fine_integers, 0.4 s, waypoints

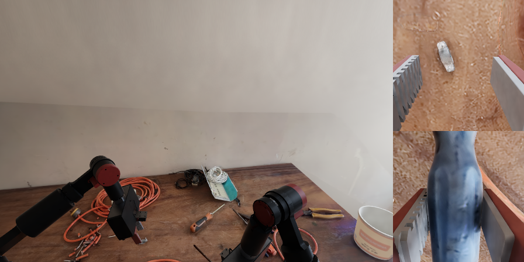R 401 -92 73, 14 12 -98, 65 -76 0, 29. L 555 205 63, 5 -24 -97, -99 -14 -1, 44. Base. Camera 93 1 632, 93 1 -38, 1 -100 0
40085,-9224,7268,-28750,-10695,-2625,2948,55549,20480,6311,22438,-19570,2911,4419,0,0,0

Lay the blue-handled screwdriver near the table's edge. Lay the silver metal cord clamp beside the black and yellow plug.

40075,-9214,7261,-28744,-10711,-2619,0,56651,20185,6754,24504,-16021,4257,6996,-4,2,6
